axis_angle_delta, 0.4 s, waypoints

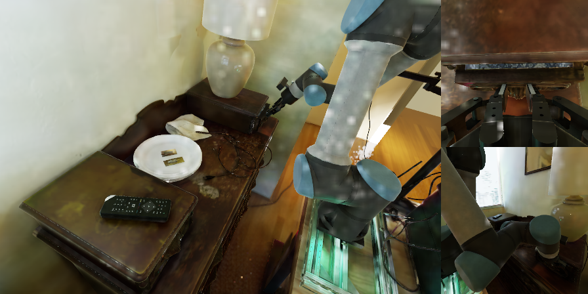R 379 -421 77, 50 1 -87, 1 -100 0, 26. Camera 260 552 609, 26 -72 -64, -90 -43 12

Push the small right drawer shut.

position: 2.2 -0.1 0.0; rotation: -0.18 -0.16 0.97 0.1; gripper: 2.6
